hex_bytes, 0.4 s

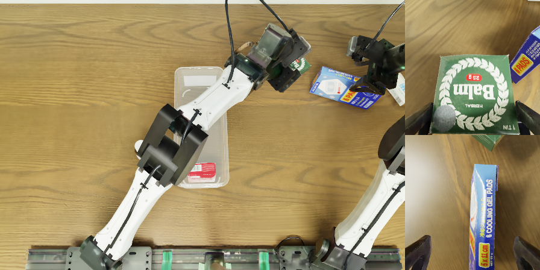R 391 751 410, -39 91 14, 31 -1 95, 70. L 234 807 463, 62 67 40, 56 -2 -83, 64. Camera 893, 1 95 32, 100 -1 0

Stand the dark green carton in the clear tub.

8008008008008008004418267FB7EA80481980858E
